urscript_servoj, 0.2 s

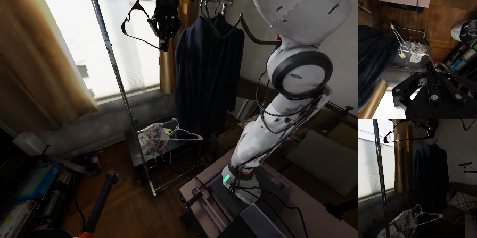R joints 22 -12 10 -69 -2 68 25, 363 235 1000, 19 3 -98, -11 99 1, 7. Camera -107 489 1069, 65 -44 -62, -56 -83 0
servoj([0.3919, -0.2051, 0.1740, -1.1969, -0.0381, 1.1805, 0.4323])
rq_move(236)

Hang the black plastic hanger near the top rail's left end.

servoj([0.3883, -0.1506, 0.1885, -1.1233, -0.0739, 1.1645, 0.4669])
rq_move(255)
